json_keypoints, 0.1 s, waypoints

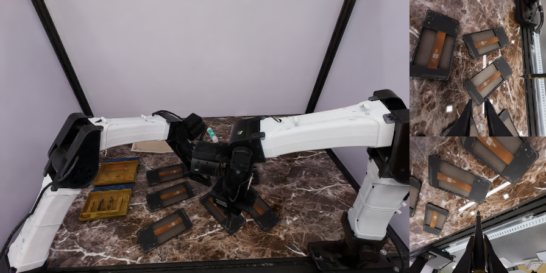R 98 -88 125, -4 5 -100, -58 -82 -2, 15. L 252 -47 73, -31 -50 -81, -94 2 34, 17. Camera -183 1 622, 77 -7 -63, -10 -99 -1
{"right": {"points": [102.4, -94.5, 244.7, 108.0, -73.9, 125.3, 87.8, -102.6, 124.6]}, "left": {"points": [288.6, 13.1, 170.5, 234.3, -46.3, 79.6, 269.1, -47.1, 66.9]}}

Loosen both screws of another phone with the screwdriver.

{"right": {"points": [105.3, -95.3, 239.9, 111.8, -85.9, 120.0, 100.0, -102.1, 119.8]}, "left": {"points": [279.8, 13.8, 153.9, 220.8, -39.5, 62.2, 253.9, -40.7, 48.6]}}
